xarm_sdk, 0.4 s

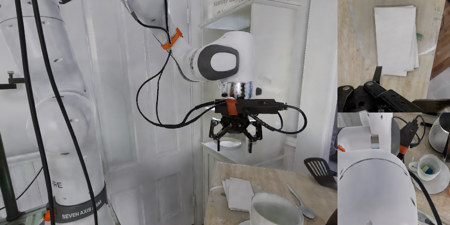R 421 -137 150, 0 -1 -100, -68 74 0, 87. Camera -7 -447 390, 52 83 -21, 84 -54 -4
arm.set_servo_cartesian([420.7, -137.3, 149.7, -179.8, -0.3, -137.5])
arm.set_gripper_position(848)

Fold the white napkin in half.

arm.set_servo_cartesian([422.8, -137.7, 151.0, -179.8, -0.4, -137.5])
arm.set_gripper_position(850)
